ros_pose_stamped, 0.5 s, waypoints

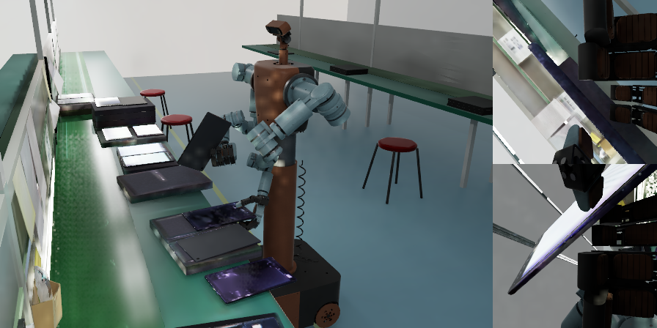R 347 22 213, 47 42 78, 10 -90 42, 7, tips -72 -81 100, -70 -102 106, -42 -97 92, -14 -82 62, 5 -92 52. L 352 301 34, 90 -28 32, 39 25 -89, 42, tips -74 77 106, -78 129 113, -55 141 112, -12 83 63, 8 92 53. Base. Camera 970 1879 858, -37 -87 -34, -92 39 0
right_pose: {position: {x: 0.3473, y: 0.0219, z: 0.2135}, orientation: {x: 0.246, y: 0.222, z: 0.943, w: 0.003}}
right_gripper: {position: 0.0065}
right_thumb: {thumb_x: -0.0724, thumb_y: -0.0813, thumb_z: 0.1001}
right_index: {index_x: -0.0703, index_y: -0.1024, index_z: 0.1062}
right_middle: {middle_x: -0.0425, middle_y: -0.0973, middle_z: 0.0925}
right_ring: {ring_x: -0.0142, ring_y: -0.0818, ring_z: 0.0619}
right_little: {little_x: 0.0054, little_y: -0.0916, little_z: 0.0519}
left_pose: {position: {x: 0.3523, y: 0.3013, z: 0.0340}, orientation: {x: -0.255, y: 0.524, z: -0.558, w: 0.591}}
left_gripper: {position: 0.0423}
left_thumb: {thumb_x: -0.0740, thumb_y: 0.0772, thumb_z: 0.1057}
left_index: {index_x: -0.0778, index_y: 0.1289, index_z: 0.1131}
left_middle: {middle_x: -0.0551, middle_y: 0.1411, middle_z: 0.1120}
left_ring: {ring_x: -0.0122, ring_y: 0.0833, ring_z: 0.0628}
left_little: {little_x: 0.0083, little_y: 0.0917, little_z: 0.0529}
base: {forward: 0.0000, left: 0.0000, turn_left: 0.000}

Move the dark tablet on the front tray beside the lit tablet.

right_pose: {position: {x: 0.3472, y: 0.0220, z: 0.2135}, orientation: {x: 0.246, y: 0.222, z: 0.943, w: 0.003}}
right_gripper: {position: 0.0000}
right_thumb: {thumb_x: -0.0721, thumb_y: -0.0814, thumb_z: 0.0999}
right_middle: {middle_x: -0.0424, middle_y: -0.0972, middle_z: 0.0924}
right_ring: {ring_x: -0.0142, ring_y: -0.0816, ring_z: 0.0616}
left_pose: {position: {x: 0.3528, y: 0.3027, z: 0.0325}, orientation: {x: -0.254, y: 0.525, z: -0.556, w: 0.592}}
left_gripper: {position: 0.0000}
left_thumb: {thumb_x: -0.0719, thumb_y: 0.0855, thumb_z: 0.0972}
left_index: {index_x: -0.0728, index_y: 0.1168, index_z: 0.1089}
left_middle: {middle_x: -0.0410, middle_y: 0.1006, middle_z: 0.0917}
left_ring: {ring_x: -0.0122, ring_y: 0.0835, ring_z: 0.0633}
left_little: {little_x: 0.0083, little_y: 0.0917, little_z: 0.0528}
base: {forward: 0.0001, left: 0.0000, turn_left: 0.000}
